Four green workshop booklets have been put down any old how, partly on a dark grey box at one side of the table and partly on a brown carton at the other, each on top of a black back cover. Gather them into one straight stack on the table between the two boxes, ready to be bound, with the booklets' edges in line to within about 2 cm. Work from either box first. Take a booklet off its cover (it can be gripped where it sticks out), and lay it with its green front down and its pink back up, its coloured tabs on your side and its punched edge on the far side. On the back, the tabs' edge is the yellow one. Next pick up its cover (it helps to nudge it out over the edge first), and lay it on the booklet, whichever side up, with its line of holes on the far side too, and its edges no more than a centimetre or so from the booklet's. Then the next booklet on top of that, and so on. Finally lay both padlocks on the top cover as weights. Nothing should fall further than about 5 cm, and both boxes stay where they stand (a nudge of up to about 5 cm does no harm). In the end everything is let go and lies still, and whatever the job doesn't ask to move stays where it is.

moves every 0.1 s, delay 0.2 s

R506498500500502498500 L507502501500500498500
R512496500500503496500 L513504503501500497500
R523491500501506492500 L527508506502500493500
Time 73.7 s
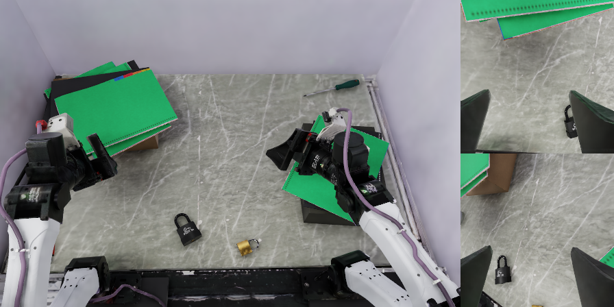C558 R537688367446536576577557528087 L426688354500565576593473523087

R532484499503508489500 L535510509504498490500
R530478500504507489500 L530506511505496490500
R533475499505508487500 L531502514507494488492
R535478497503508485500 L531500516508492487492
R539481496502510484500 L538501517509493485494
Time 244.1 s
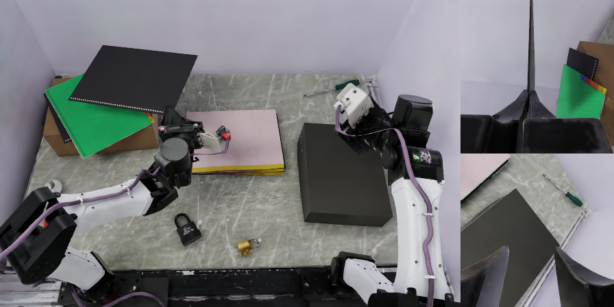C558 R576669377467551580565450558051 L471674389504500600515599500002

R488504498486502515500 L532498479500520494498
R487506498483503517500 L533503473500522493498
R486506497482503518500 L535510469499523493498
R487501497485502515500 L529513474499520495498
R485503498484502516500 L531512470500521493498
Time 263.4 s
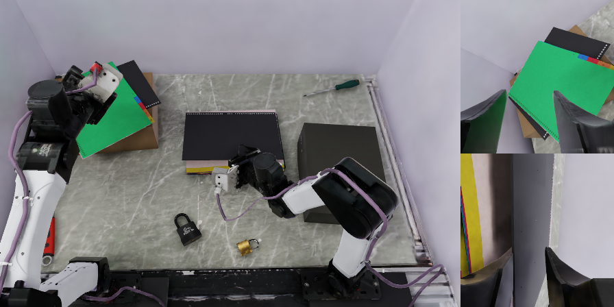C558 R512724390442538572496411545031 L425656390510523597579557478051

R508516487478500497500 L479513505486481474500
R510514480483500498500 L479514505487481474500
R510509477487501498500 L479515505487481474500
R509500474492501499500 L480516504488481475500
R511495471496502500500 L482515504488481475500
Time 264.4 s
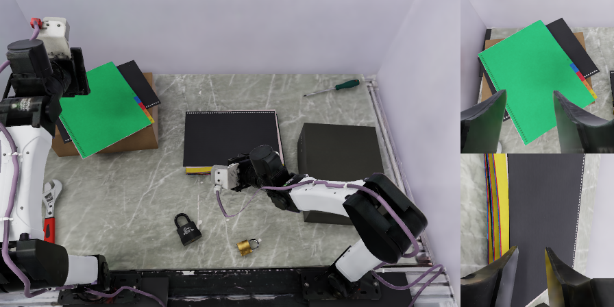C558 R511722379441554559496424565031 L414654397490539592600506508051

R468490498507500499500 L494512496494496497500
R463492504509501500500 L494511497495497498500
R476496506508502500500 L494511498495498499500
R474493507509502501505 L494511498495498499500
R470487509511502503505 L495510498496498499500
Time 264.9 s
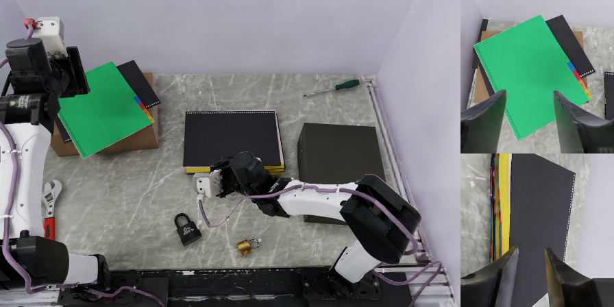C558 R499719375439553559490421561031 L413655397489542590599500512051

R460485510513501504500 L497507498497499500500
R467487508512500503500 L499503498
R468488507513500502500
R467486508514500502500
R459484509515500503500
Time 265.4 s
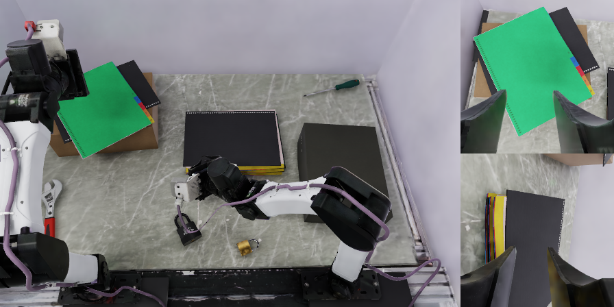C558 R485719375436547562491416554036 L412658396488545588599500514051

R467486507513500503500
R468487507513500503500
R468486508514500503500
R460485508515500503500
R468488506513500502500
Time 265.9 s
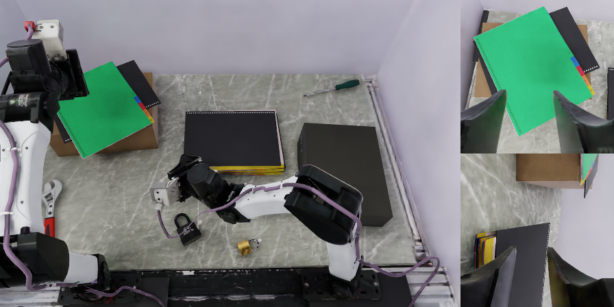C558 R471718376433538564491410543036 L412658396488545588599500514051

R468488505513500502506
R467488507514500502506
R460487509515500503505
R469490506513500502500
R470492505513499502500
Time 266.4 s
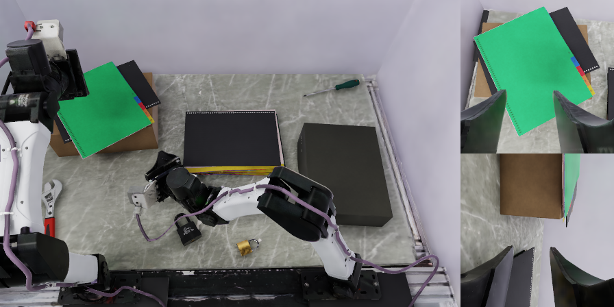C558 R455716377430527566492405531041 L412658396488545588599500514051

R468491505514499502500
R461488508515499504500
R468491506513500503500
R474493503512500502500
R479493503511500502500
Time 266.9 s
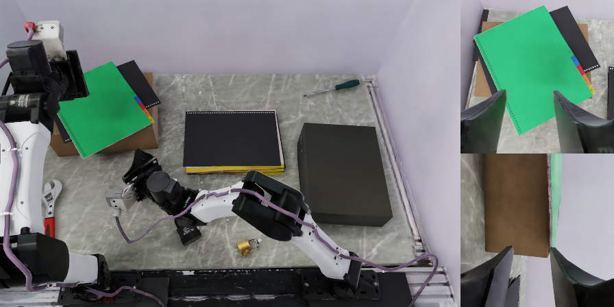C558 R439716378426516565495402519042 L412658396488546588599500514051

R480491505510500503500
R483493505509500502500
R487495504508500501500
R490495502507500501500
R491495501506500501500
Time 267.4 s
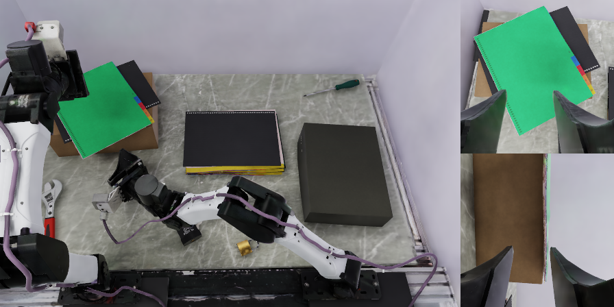C558 R430716378424509564497401510042 L412658396488545588599500514051

R492495501506500501500
R492495501506500502500
R492496501506500501500
R493497501505500501500
R496496500504500501500
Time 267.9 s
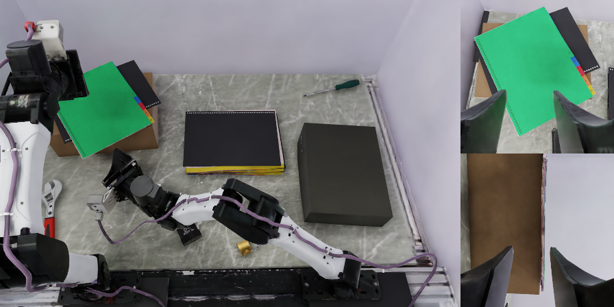C558 R425716379423505564498400505042 L412658396488545588599500514051

R498495500503500501500
R500495501503500501500
R500495501503500501500
R500495501503500501500
R500496501
R500497501
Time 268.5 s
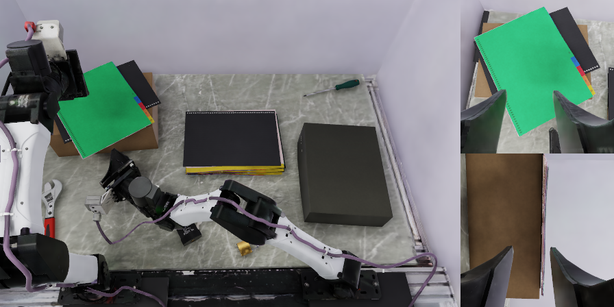C558 R424716379423503564498400503042 L412658396488545588599500514051

R500498501
hold
hold
hold
hold
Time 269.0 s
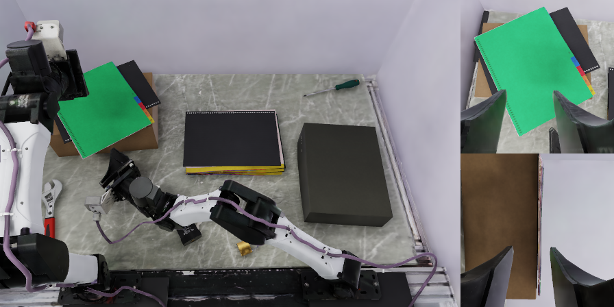C558 R424715379423501564499400501042 L412658396488545588599500514051

hold
L505502502497500499500
L511503503495501499500
L524510506489502498487
L535515508484503497487
L544523507480504497477
L543531503477502497486
L537533498477501497490
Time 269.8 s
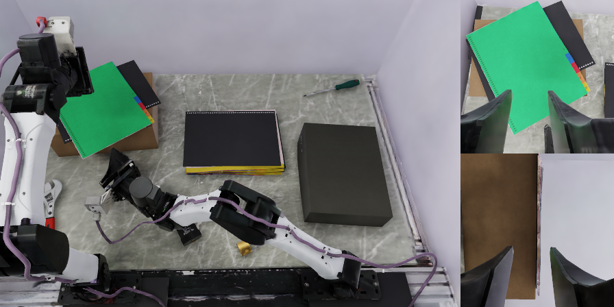C558 R424715379423501564499400500042 L418659399490551585599501511037

L534535496478499497486
L532536495479499497487
L533538494480498498490
L524527494485498498500
L524529493486498499487
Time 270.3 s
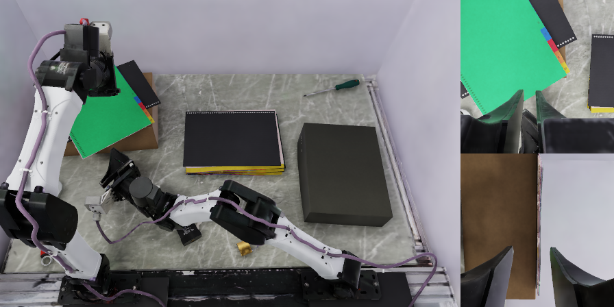C558 R424715379423501564499400500042 L432671401495570571600501506013

L524529493487498498487
L527534494486498499493
L523530495488498499500
L524533493488498499500
L523535491488498499500
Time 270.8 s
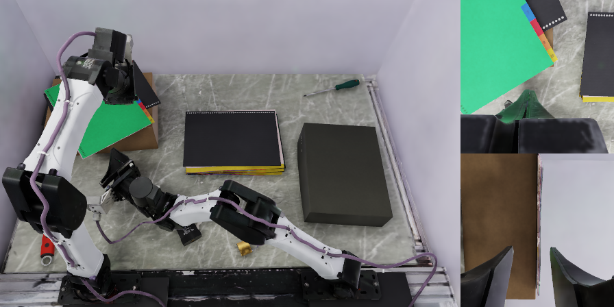C558 R424715379423501564499400500042 L441682400496580560600500506000

L524541489487498499500
L520539490487498500500
L521543488487499500500
L521542488489498500500
L523546485489499500500
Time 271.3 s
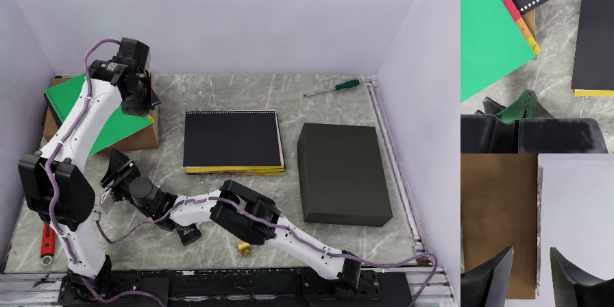C558 R424715379423501564499400500042 L449693399497586551600500506000

L519537489491498500500
L520539489491499500500
L519539487491499500500
L520546483490499500500
L516539485491499500500
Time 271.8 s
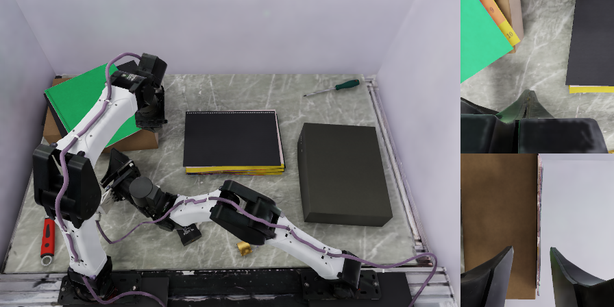C558 R424715379423501564499400500042 L455705395498590543600500505000

L517540485492499500500
L517540486492499499500
L518541484492499499500
L516541485492499499500
L516537487493500499500
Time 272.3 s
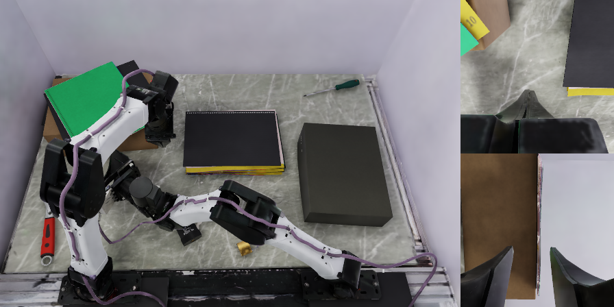C558 R424715379423501564499400500042 L459718391497593536600501506000

L515530490495500499500
L513526491496500499500
L511519492496499499500
L510518491496499499500
L509516492496499500500
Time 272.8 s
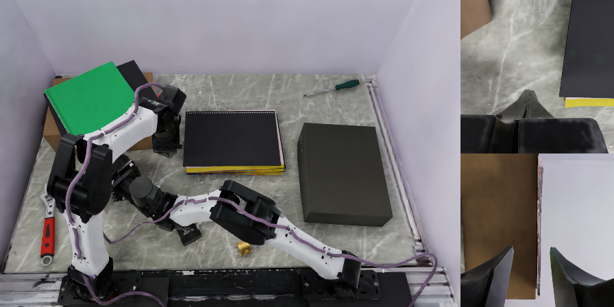C558 R424715379423501564499400501042 L462729388497594533600501505000

L509518490495500500500
L509519489494500500500
L508519489494500501500
L508517489495500501500
L509516489495500500500
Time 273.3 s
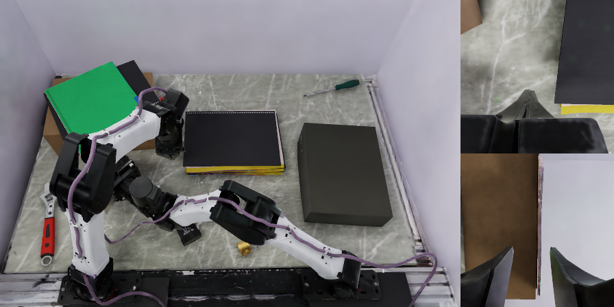C558 R424715379423501564499400501042 L464732389498594534600500506000

L507514489495500501500
L505512490495499501500
L504511489495499501500
L504510489495500501500
L503510489495500501500
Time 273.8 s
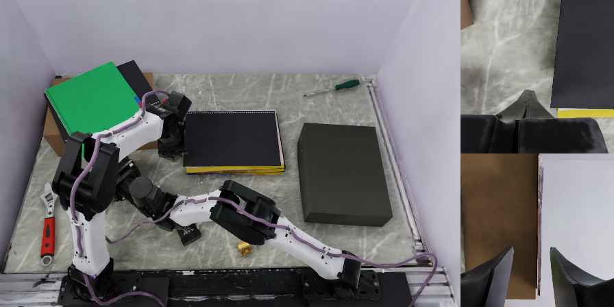C558 R424715379423501564499400501042 L465733389499594534600500506000

L503509489495500501500
L503509490495500501500
L501507491495500501500
L499504493496500501500
L498501495
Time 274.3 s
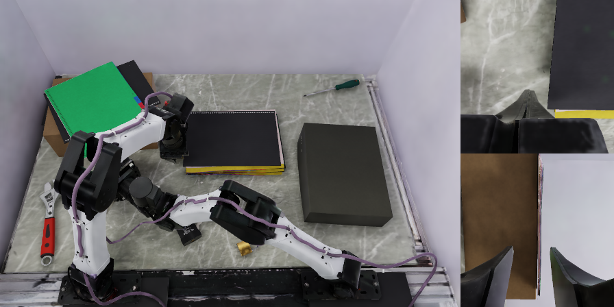C558 R424715379423501564499400501042 L466735388498595532600500505000

L499498497
L500498499
L501498501
L501498502
L501497502
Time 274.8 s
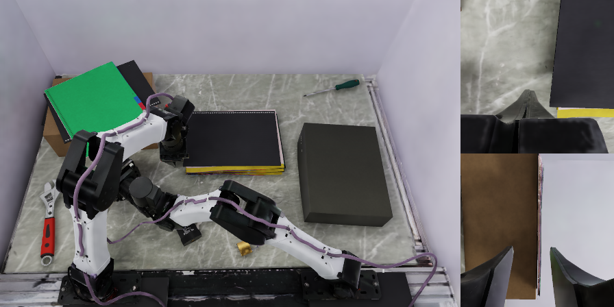C558 R424715379423501564499400501042 L466737385497596529600501506000

L501497502
L501498502
L501498502
L501498502
L501498502
L501498502
L500498502
L500498502
L501498502
L501498502
L503498502
L503498502
L507498502
L510498503
L511498502
L511500501
L507503498
L505504497
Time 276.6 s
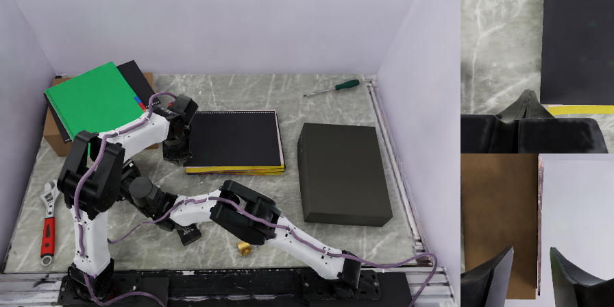C558 R424715379423501564499400501042 L469735386499595530600500504000

L504505496
L503505497498498502500
L502505498
L500505499
L498505499
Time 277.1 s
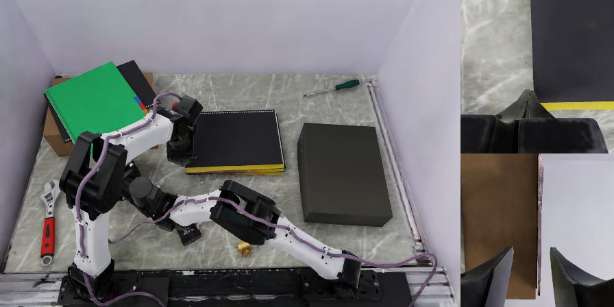C558 R424715379423501564499400501042 L472735385500595530600499504000

L497505499
L497505499
L497505500
L497505500
L497503500
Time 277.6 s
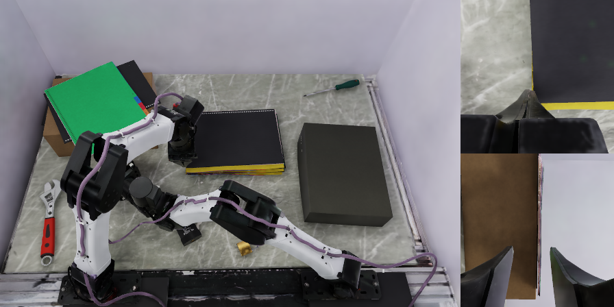C558 R424715379423501564499400501042 L472735385499595530600499505000

L498501500
hold
hold
hold
hold
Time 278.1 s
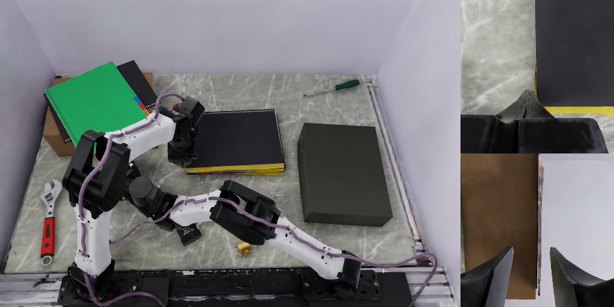C558 R424715379423501564499400501042 L471736385497596529600501506000

L498498500
L496496500
L491486502
L488476502
L482463505503501499500
L477454507505501499500
L476451506506501499500
L474448508508501499500
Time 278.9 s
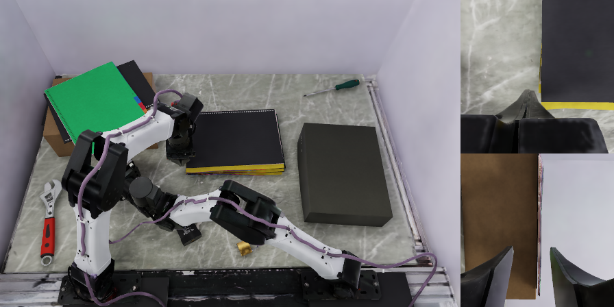C558 R424715379423501564499400501042 L469733385496596528600502507000

L472450508510501499500
L467452507511501500500
L473462505509501500500
L473463505510501501500
L472464505511502501500
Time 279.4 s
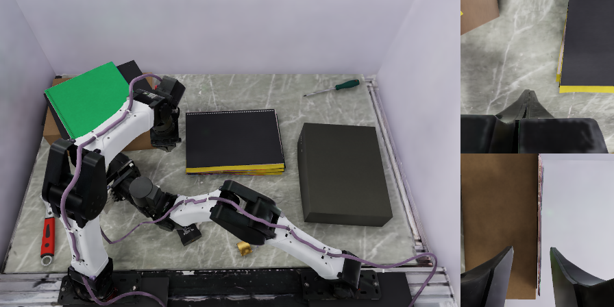C558 R424715379423501564499400501042 L461717389497593537600500508000

L467460507512501501500
L471464506511501501500
R499499501 L470463506512501501500
R498498501 L471463506513502502500
R497497502500501500500 L467460507514501501500
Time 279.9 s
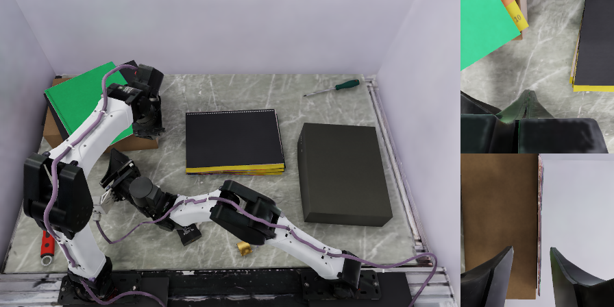C558 R424715379423501564499400501042 L452706391496588547600499509000

R498497502 L472464506513501501500
R496499503 L473462507515501501500
R495501505 L474462508515502501500
R493501506 L470458509517501501500
R494502505 L474464508515501501500
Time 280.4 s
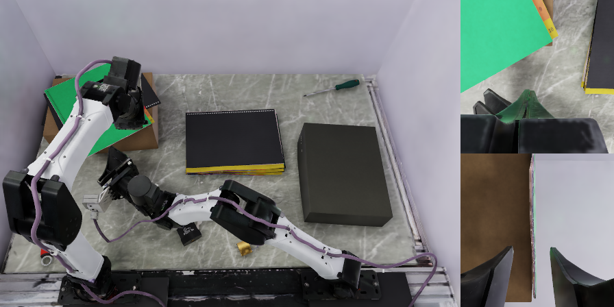C558 R422713379423500564500400500042 L442695392494583556599500510000

R494503506 L475460508517502501500
R492505507 L476459508517503501500
R491505508 L472455509519502501500
R493505507 L477461508517502500500
R494506507500501497500 L478458508518502501500
